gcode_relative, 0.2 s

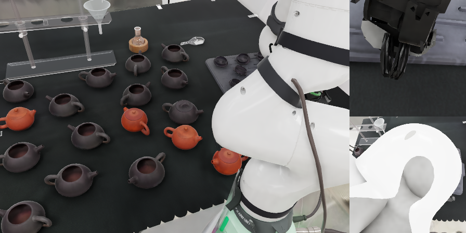R 339 -323 30, -1 1 -100, 99 -14 -1, 63, tips -12 -82 261, -13 7 267, -38 -48 187, -55 -49 184, -73 -50 175. Camera -247 307 724, 66 -27 -70, -35 -94 4

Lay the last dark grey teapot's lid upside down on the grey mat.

G91 G1 X0.7 Y-1.8 Z0.6 A-0.1 B0.1 C0.0 S72.3
M100 (thumb) 0.3 -1.1 0.0
M100 (index) 0.2 1.3 0.0
